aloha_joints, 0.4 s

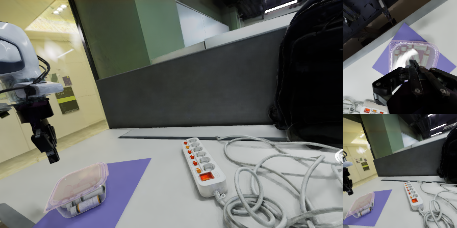R joints 5 -6 28 -154 8 148 58, 341 211 169, -4 -1 -100, 56 83 -3, 0. Camera 150 -324 323, 82 52 -23, 48 -85 -22
[0.091, -0.101, 0.481, -2.692, 0.145, 2.579, 1.012, 0.00]

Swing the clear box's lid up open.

[0.098, -0.062, 0.496, -2.691, 0.145, 2.624, 1.053, 0.00]
